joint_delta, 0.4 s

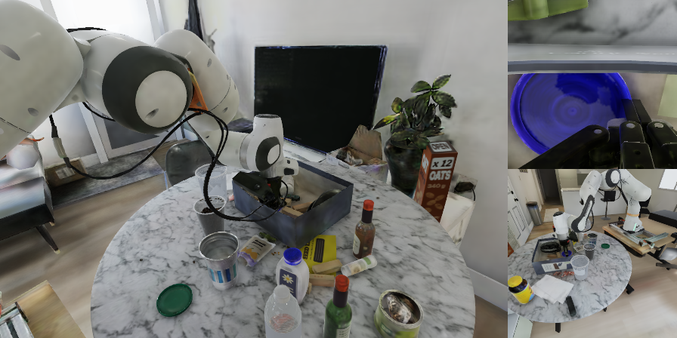R joints -9 58 14 -82 -17 139 22, 704 30 20, -1 1 -100, 20 98 1, 3. Camera 136 -418 574, 66 59 -46, 64 -77 -7

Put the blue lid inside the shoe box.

R503504498511497497501498
